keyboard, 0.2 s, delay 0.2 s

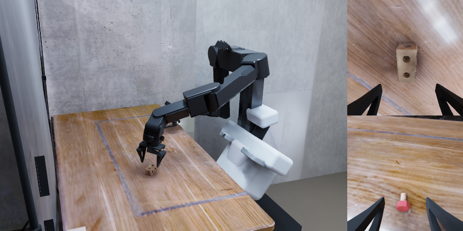R -65 740 1867, -75 47 -47, -53 0 85, 62. L -105 735 1393, -12 99 -3, 92 10 -39, 75. Camera 798, 0 34 94, 100 0 0

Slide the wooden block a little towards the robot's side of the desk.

R> a1 f4 s1 x1 L> a2 f13 x1
